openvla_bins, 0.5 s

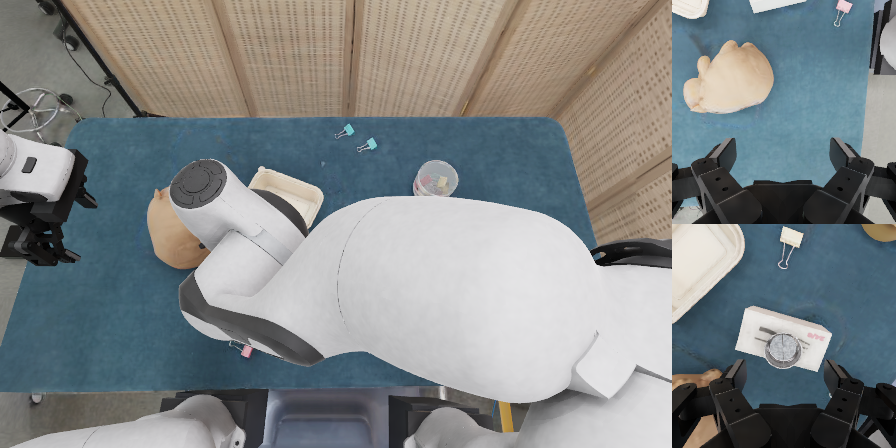R -163 76 721, -1 38 93, 46 82 -33, 72. L -406 10 578, -1 42 91, -2 91 -42, 85. Camera 846, 1 -38 -93

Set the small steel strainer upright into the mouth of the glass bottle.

128 129 128 128 128 128 215 128 128 128 128 128 128 255
